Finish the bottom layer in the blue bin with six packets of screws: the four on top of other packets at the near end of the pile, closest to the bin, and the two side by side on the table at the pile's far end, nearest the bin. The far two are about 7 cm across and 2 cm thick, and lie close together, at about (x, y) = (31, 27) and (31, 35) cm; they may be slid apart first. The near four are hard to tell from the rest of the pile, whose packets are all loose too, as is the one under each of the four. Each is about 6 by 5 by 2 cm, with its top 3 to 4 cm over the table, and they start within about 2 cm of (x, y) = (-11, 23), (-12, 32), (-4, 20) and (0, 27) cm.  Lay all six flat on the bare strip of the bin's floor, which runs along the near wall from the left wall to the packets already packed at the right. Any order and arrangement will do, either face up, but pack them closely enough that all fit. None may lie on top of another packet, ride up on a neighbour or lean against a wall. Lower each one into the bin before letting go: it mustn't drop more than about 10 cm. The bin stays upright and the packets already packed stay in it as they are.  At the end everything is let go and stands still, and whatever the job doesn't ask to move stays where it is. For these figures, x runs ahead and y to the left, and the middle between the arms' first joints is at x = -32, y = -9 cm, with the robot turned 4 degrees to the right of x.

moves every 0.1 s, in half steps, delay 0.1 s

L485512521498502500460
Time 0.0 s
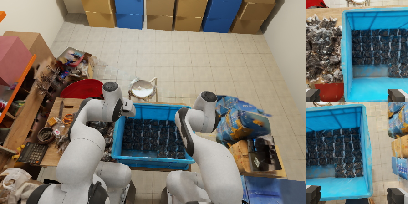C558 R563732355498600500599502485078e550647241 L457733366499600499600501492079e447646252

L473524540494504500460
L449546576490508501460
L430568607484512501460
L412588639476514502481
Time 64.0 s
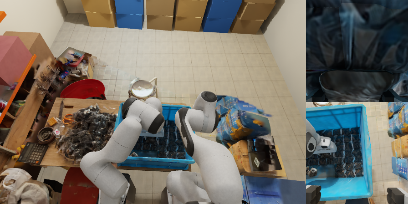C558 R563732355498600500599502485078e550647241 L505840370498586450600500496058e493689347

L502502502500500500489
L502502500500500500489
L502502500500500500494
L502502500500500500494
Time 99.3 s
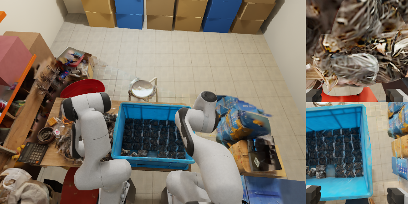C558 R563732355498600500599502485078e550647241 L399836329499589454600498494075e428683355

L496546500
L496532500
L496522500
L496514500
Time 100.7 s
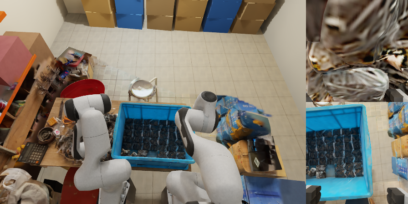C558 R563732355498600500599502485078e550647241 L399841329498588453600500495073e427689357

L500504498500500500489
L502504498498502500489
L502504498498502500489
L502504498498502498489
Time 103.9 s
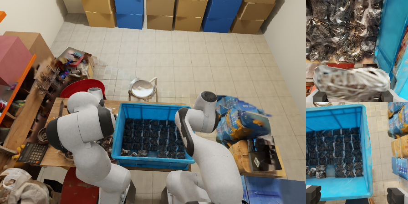C558 R563732355498600500599502485078e550647241 L426774364496588453600502496057e445643308

L703480445498500494500
L699478448498500494500
L695476450498500494500
L691474450
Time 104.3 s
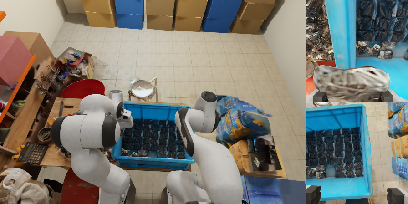C558 R563732355498600500599502485078e550647241 L457775360497588452600501496057e450642305

L689472450
L683488453
L680502459
L656550463
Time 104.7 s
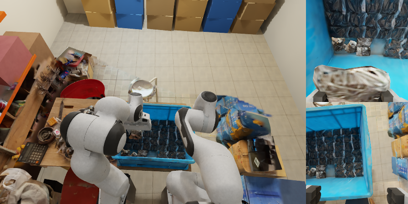C558 R563732355498600500599502485078e550647241 L486774355499588452600499497057e458642306

L632596464496500500500
L588646466
L552680468492500505500
L526696472494502502500
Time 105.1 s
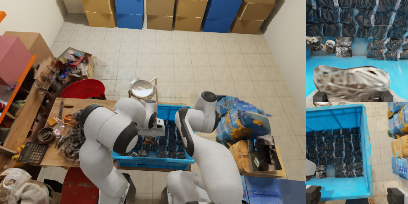C558 R563732355498600500599502485078e550647241 L504790349500588452600499498057e470649315

L514700475494504500500
L512690477494504498500
L515680479496504498500
L515652489496504496500
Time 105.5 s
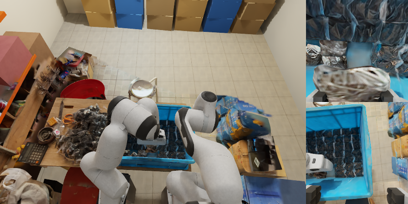C558 R563732355498600500599502485078e550647241 L506820344498587451600502499057e486666333

L514628495498504494500
L512588503498504494500
L511556509500504494500
L509526513500504494500
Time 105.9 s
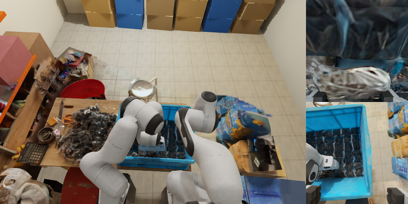C558 R563732355498600500599502485078e550647241 L506839341497586450600503498057e493683343

L509508515501504492500
L507500514501504492500
L505498512502504494500
L503500508502504494500
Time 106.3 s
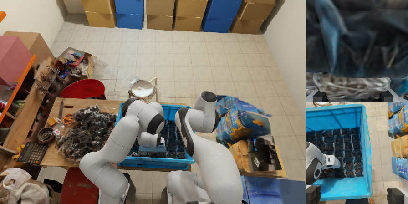C558 R563732355498600500599502485078e550647241 L507843342498586450600502499057e494687345

L503504508502504494500
L503500508502504494500
L503500508502504494500
L503500508502504494500
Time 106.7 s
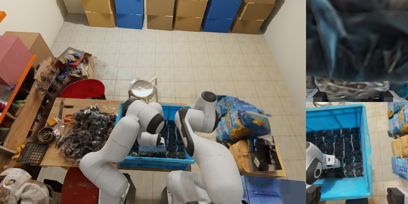C558 R563732355498600500599502485078e550647241 L507843342498586450600502499057e493688346

L503498508502504496500
L503498508502504496500
L503498508502504496500
L503498508
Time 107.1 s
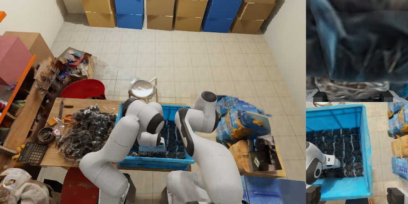C558 R563732355498600500599502485078e550647241 L507843342499586450600501498057e493688346

L502498506
L500498504
hold
hold
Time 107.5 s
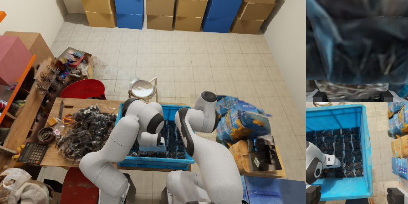C558 R563732355498600500599502485078e550647241 L508843343499587450600500497057e493688346

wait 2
L500498500498500500514
L500498500498500500509
L500498500498500500506
hold
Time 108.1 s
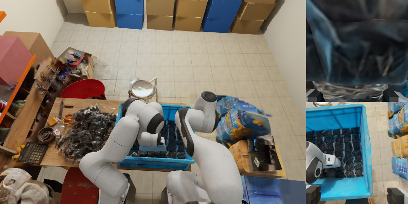C558 R563732355498600500599502485078e550647241 L508843343499587451600499497067e493688346

hold
hold
hold
hold
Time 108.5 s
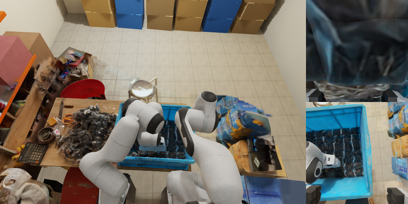C558 R563732355498600500599502485078e550647241 L508843343499587450600499497064e493688346

L498468500
L500438502
L497392510500480500500
L491350519500460500500
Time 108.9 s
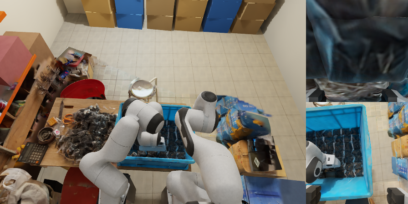C558 R563732355498600500599502485078e550647241 L508841344500586449600499498064e491684345

L482316527500432500500
L470298532498412498500
L464292533498400498500
L460296529496394498500
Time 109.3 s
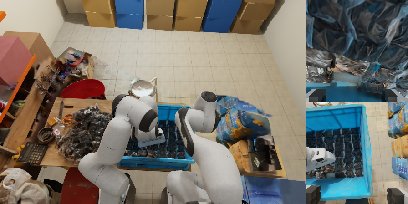C558 R563732355498600500599502485078e550647241 L508819352521585452593497536064e480668338

L460302525496394498500
L461308521496394498500
L441316518496396498500
L419322516496398498500
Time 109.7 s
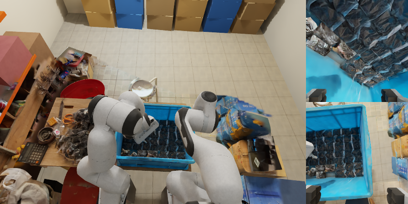C558 R563732355498600500599502485078e550647241 L503794361546583468561496579064e465651322

L376352505498416500500
L341380495498434498500
L318422481498458498500
L305454472496476500500
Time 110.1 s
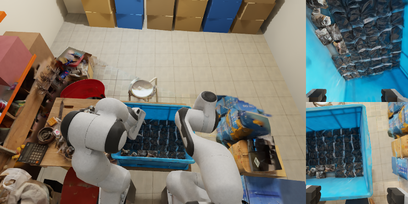C558 R563732355498600500599502485078e550647241 L484775367556582488529495596064e453641303

L305478468496486502500
L311490470496494502500
L318496473
L322496477
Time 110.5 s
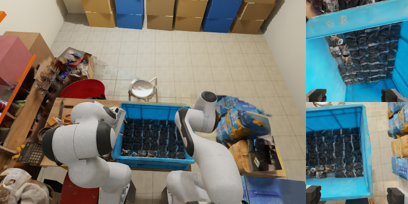C558 R563732355498600500599502485078e550647241 L453773364557582490523496597064e445640297

L328518480498500502500
L332546482
L378604473494496502500
L421656464490496503500
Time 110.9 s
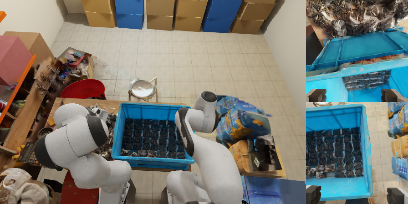C558 R563732355498600500599502485078e550647241 L428774362557582496519491598064e440642302

L475694458488494501500
L511714455488492503500
L527712456488492503500
L533700458488492503500
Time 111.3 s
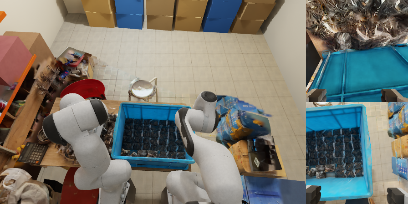C558 R563732355498600500599502485078e550647241 L426800357558582499513492599064e435652325

L526668466490494503500
L518640473492494503500
L511600483496494502500
L505570490
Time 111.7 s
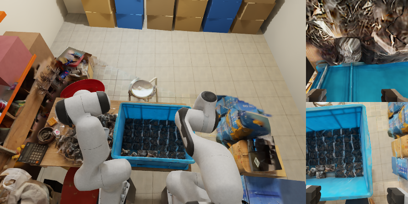C558 R563732355498600500599502485078e550647241 L430822352558581498510496599064e431667344

L502540494
L500518496
L502506496
L502502496
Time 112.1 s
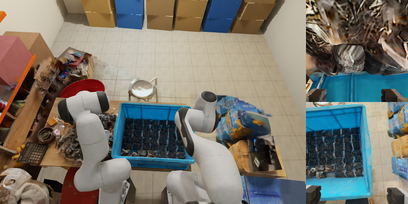C558 R563732355498600500599502485078e550647241 L430827352558581499509496600064e429673349

L504500494
L504500494
L504500494
L503500492
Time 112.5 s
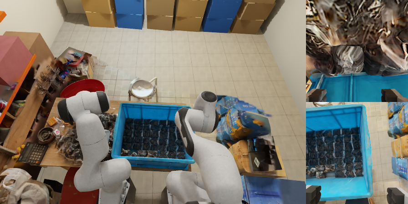C558 R563732355498600500599502485078e550647241 L430827352557582499509496600064e429673349

L503498492
L501498492
L502498496
hold
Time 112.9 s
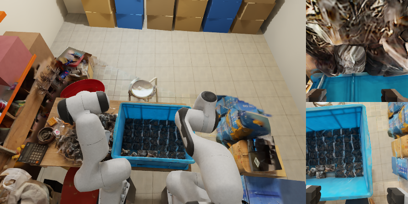C558 R563732355498600500599502485078e550647241 L430827351557582498509496600064e428673349

hold
hold
L504520496500502500494
L507544491500504500494
L507562489500504500495
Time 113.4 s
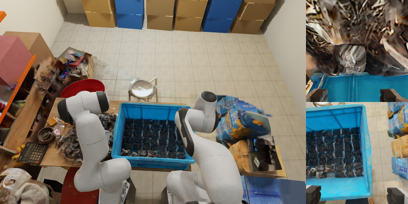C558 R563732355498600500599502485078e550647241 L431828351557582498509496600053e428675349

L503576492
L498576498
L494572504
L493562509
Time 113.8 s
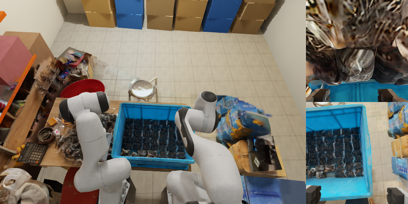C558 R563732355498600500599502485078e550647241 L432836349557582497510497599056e426680353

L493552511
L495538510
L495526510
L495518508
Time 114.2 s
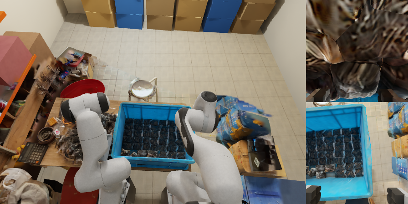C558 R563732355498600500599502485078e550647241 L432840349557582497510497599056e425685355

L495514508
L495514508
L495514508
L494514506
L496512504
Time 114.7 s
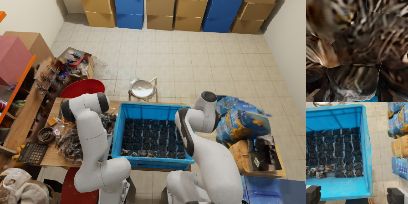C558 R563732355498600500599502485078e550647241 L432841350557582497510496599056e425686356

L498508500
hold
hold
L500496500
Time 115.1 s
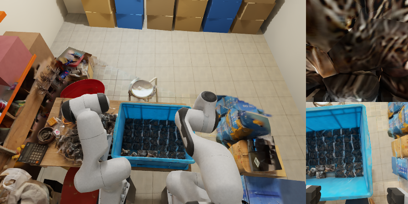C558 R563732355498600500599502485078e550647241 L431843350557582497510496599056e425688356

L500494502
L500494502
L500494502
L500494502
L500494502
L500494502
L500494502
L500494502
L500494502
L500494502
L500494502
L500496500
L502496500
L502496498
L502498498498500498494
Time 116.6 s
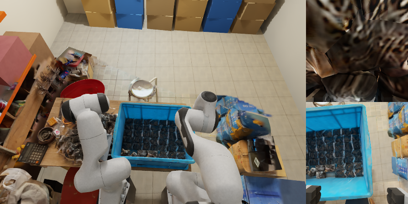C558 R563732355498600500599502485078e550647241 L431842350557582497510496599056e425688356

L502498496498500498494
L502498496498500498489
L502498496498500498489
L502498496498500498489
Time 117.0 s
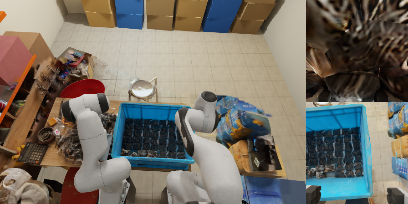C558 R563732355498600500599502485078e550647241 L431842350557582497510496599043e425688356

L502498496498500498489
L502498498498500500494
L500498498498500500494
L500498498500500500494
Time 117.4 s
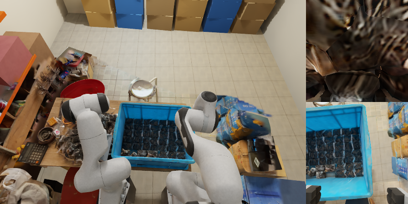C558 R563732355498600500599502485078e550647241 L432842350557582497510496599043e425688356

L498498500500502500504
hold
hold
hold
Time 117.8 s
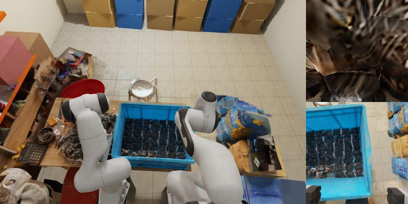C558 R563732355498600500599502485078e550647241 L431842350557582497510497599043e425687356

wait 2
L498466500
L494434500
L487384517
L482344533
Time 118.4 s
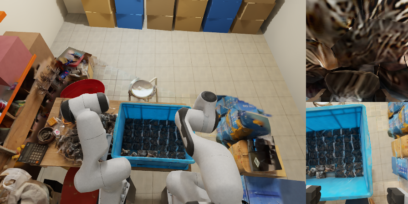C558 R563732355498600500599502485078e550647241 L430837350558581496511497599043e426681352

L478314552
L479298564504496502500
L479292568504496502500
L477296568504496502500
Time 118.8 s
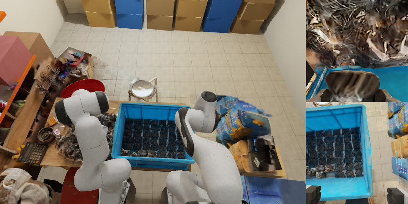C558 R563732355498600500599502485078e550647241 L426811359558581495511498599043e432661337

L491302567
L505308568504496502500
L562340558504496504500
L612372550504496504500
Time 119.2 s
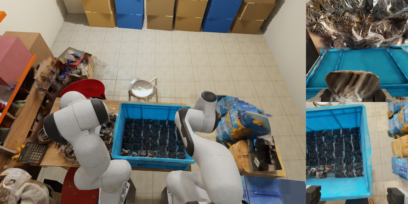C558 R563732355498600500599502485078e550647241 L425782369558581496509498600043e438646315

L663422530
L690462516502498504500
L699488510502496504500
L695502508502494504500
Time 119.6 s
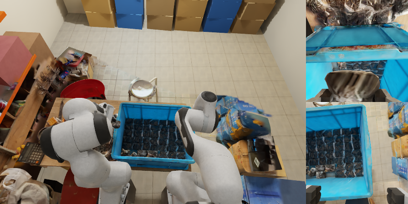C558 R563732355498600500599502485078e550647241 L452771373559581495509499600043e445641301

L691512510504492504500
L688516514504492504500
L676548515504492504500
L663582514504492504500
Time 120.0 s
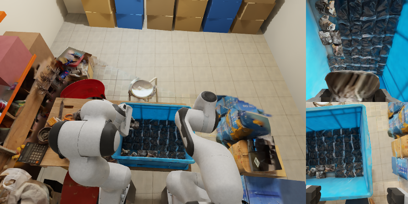C558 R563732355498600500599502485078e550647241 L482772372559581497508498600043e452641301

L625640513502494506500
L593688517500498506500
L562724522
L546746525
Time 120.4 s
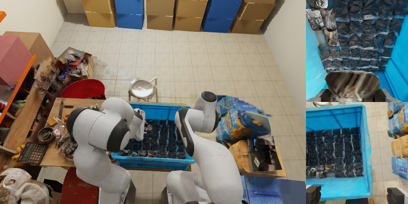C558 R563732355498600500599502485078e550647241 L499787369559581499505497600043e461647315

L538752525
L538748523
L532718520500498506500
L527690518502498506500
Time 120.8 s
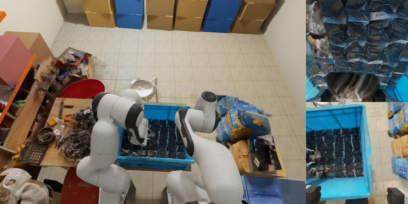C558 R563732355498600500599502485078e550647241 L503817369559580498505499600043e470665340

L517646519502498506500
L509612519504498506500
L505582518504498506500
L503564516506498504500
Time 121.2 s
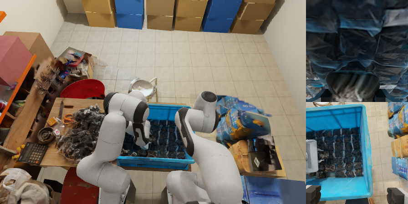C558 R563732355498600500599502485078e550647241 L505833370559581497505500600043e474680351

L503548512504498504500
L503540510504498504500
L503534508504498504500
L502532506504498504500
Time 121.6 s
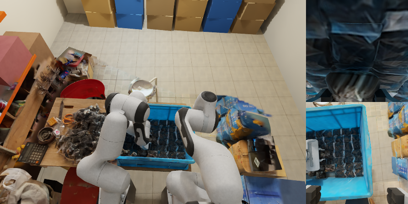C558 R563732355498600500599502485078e550647241 L505835371559581497505500600043e475683353

L502532504
L502532504
L502532504
L500526502
